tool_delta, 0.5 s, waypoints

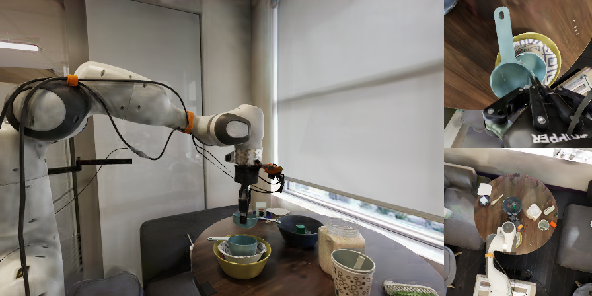R 61 266 649, -8 99 -6, -20 -8 -98, 4. Camera 418, 0 7 100, 100 2 0

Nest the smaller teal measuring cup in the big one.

R500534527499499500496
